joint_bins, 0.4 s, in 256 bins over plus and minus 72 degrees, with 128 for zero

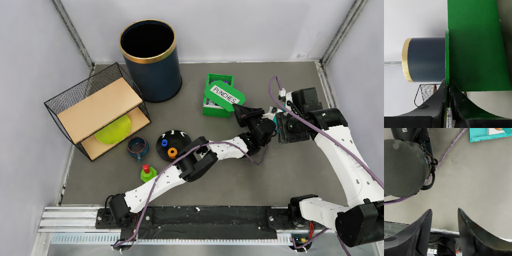R joints 11 67 64 -61 1 0, 237 -264 178, 42 8 -90, 17 -99 0, 37. L joints -62 165 129 34 -79 89, 431 -122 89, 95 30 -1, -1 1 -100, 4. Camera -157 31 965, 48 3 -87, 1 -100 -3

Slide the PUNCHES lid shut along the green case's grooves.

128 128 128 128 128 128 108 128 101 72 155 151 127 0
